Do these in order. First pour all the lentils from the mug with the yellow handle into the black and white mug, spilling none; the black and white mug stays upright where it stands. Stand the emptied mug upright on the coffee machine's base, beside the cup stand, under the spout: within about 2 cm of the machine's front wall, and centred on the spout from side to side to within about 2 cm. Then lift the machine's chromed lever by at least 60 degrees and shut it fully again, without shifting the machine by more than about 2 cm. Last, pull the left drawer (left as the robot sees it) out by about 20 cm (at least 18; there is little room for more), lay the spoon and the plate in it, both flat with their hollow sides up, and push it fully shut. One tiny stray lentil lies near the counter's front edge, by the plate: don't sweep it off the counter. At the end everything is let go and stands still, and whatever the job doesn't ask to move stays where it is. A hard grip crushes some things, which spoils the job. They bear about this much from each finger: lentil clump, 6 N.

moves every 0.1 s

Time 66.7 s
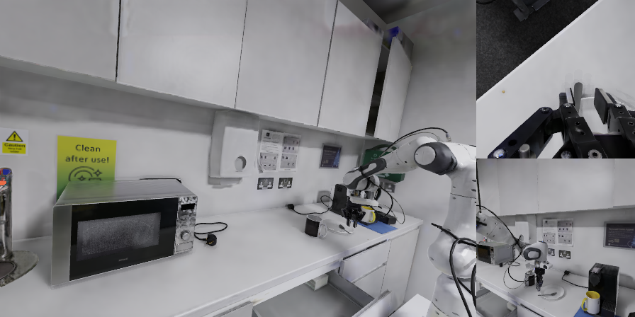C506 R683612524500599488401501510030e692496423

R497527504501503501500
R496523506501503501500
R496520506501503502500
R496519507501503502500
R496515507501503502500
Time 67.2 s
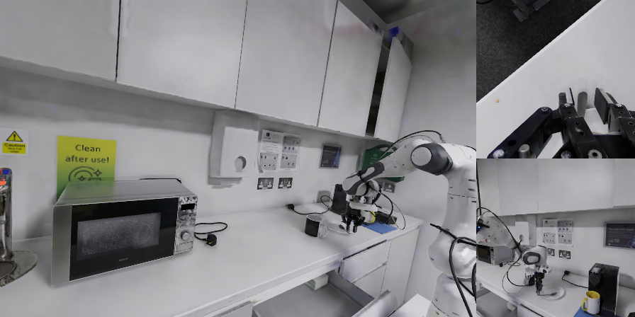C506 R684619523500599488401501511030e691497425

R496514508501503502500
R496514508501502502500
R496514508501502502500
R496515507501502502500
R496513507501502502500
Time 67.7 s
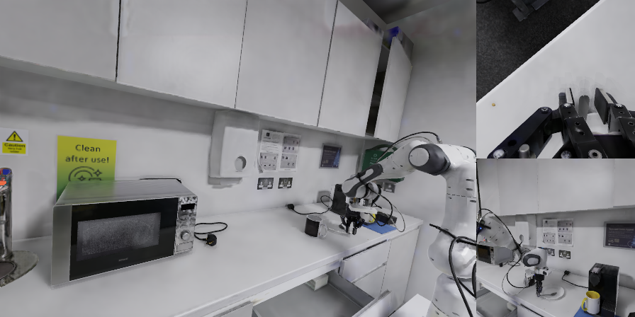C506 R683622523500599488401501511030e691498427

R497510507501502502500
R497508508501502502500
R497506508501502502500
R497506508501502502500
R498505507
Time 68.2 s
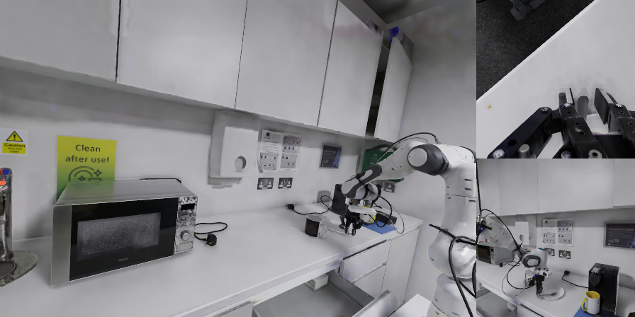C506 R683624524499599489401500512030e690498428

R499504505
R500501504
R500499504
R500498503
R501498502
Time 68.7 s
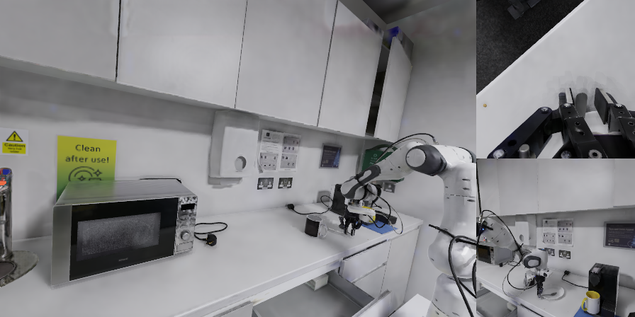C506 R682625525498599489401500513030e690499429

R501499500
hold
hold
hold
hold
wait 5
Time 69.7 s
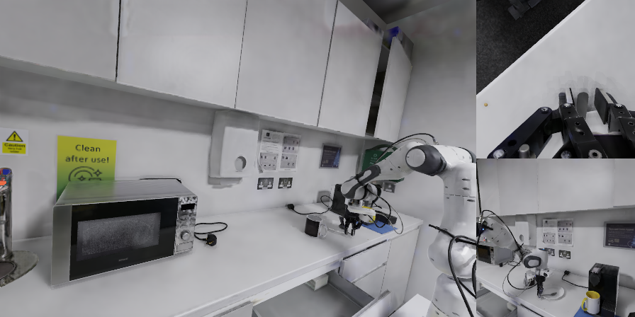C506 R683624525498599489401500512030e690499429

hold
hold
R499500500501500500470
R499500500501500500470
R500500500501500500472
R500499500501500500482
